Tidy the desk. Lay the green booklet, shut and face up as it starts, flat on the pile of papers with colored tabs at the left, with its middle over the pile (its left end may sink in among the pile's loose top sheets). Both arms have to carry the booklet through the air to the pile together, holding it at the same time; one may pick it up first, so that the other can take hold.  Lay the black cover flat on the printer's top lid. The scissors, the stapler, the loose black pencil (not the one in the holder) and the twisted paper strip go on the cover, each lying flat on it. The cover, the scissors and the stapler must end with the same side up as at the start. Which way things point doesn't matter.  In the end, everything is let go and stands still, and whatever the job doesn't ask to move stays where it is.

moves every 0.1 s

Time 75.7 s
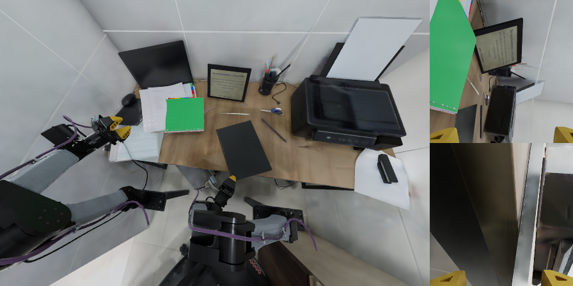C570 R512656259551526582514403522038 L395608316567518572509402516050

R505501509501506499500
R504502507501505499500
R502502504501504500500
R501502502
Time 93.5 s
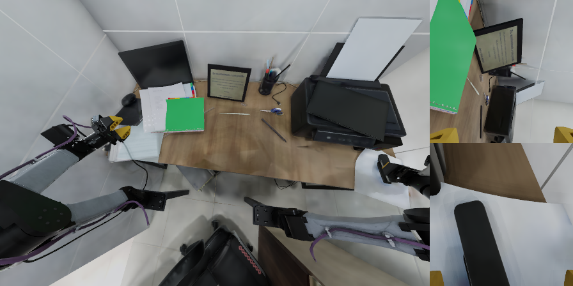C570 R688641266540565564590485459065 L395608316567518572509402516050

R504521508500501496500
R503519508500500496500
R502516508500499497500
R500515507
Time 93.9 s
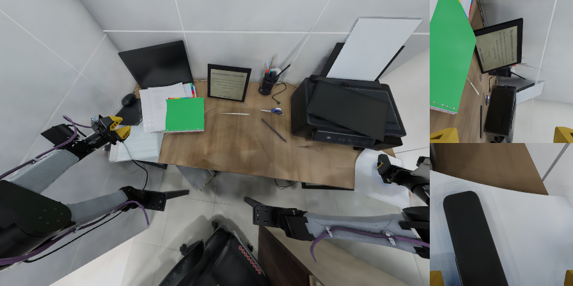C570 R689646266542565564589483458065 L395608316567518572509402516050

R499514507
R499514507
R498515507
R498516507
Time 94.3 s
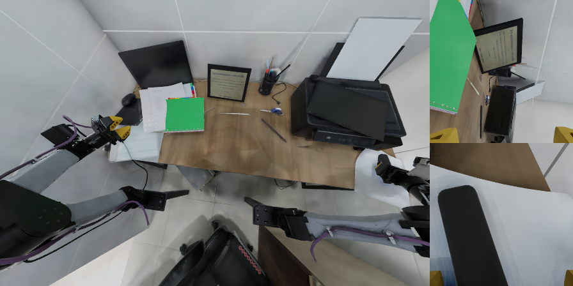C570 R689648266542564564589483458065 L395608316567518572509402516050

R497515507
R498512507
R498509507
R498507507
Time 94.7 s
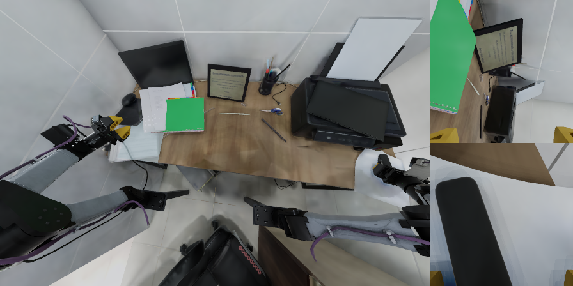C570 R689650266542564564589483458065 L395608316567518572509402516050

R498506507
R497507507
R497506506
R498504504
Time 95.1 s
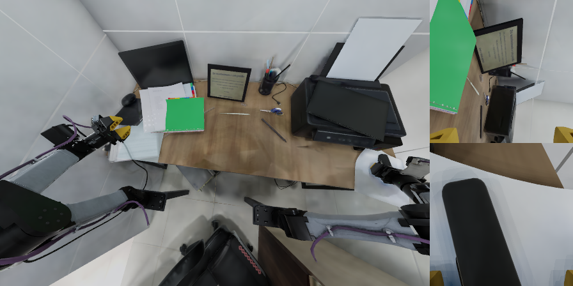C570 R689652268542564564590482459065 L395608316567518572509402516050

hold
hold
hold
hold
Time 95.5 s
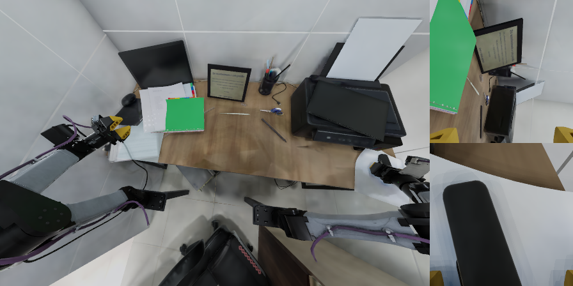C570 R689652268543564564589481459065 L395608316567518572509402516050

R500500499500501500460
R500500499500501500460
R499500499500500500460
R498501500500500501472
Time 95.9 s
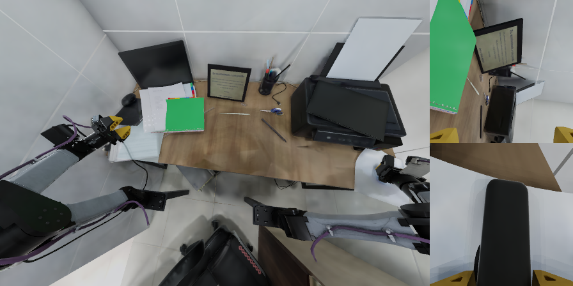C570 R689652268544563564589481459028 L395608316567518572509402516050

R498501500500500501473
R498501499500500501473
R498501499
R498501499
R498501500
R498501500
R498501499
R498501499
R498501500
R498501500
R498501500
R498501500
R498501500
R498501499
R498501500
R498501500
R498483500
R498464500
R496443500
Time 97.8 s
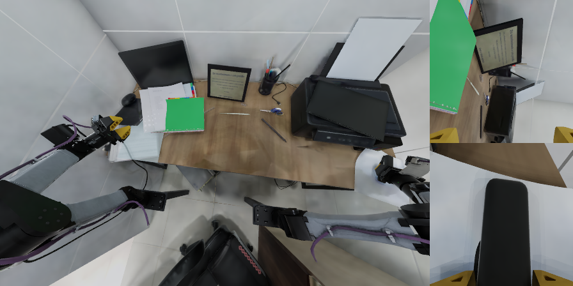C570 R687651268541566564590484459028 L395608316567518572509402516050

R498423501
R506426503501500494490
R510408505502500489490
R513421506503500487490
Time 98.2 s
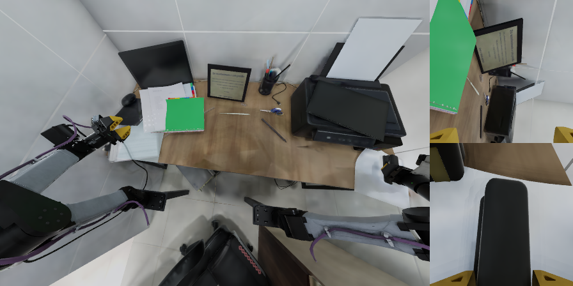C570 R683643267535570562591491459028 L395608316567518572509402516050

R507412506503500487490
R509425507503500487490
R503414507503500487490
R506423508504500487490
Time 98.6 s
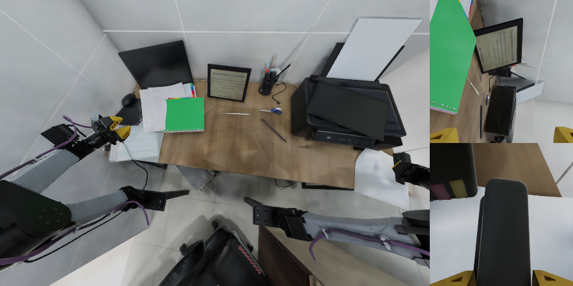C570 R680631266535571561591491459028 L395608316567518572509402516050

R501411507504500487490
R505422507504500486490
R499419513504500487490
R494416519504500488490
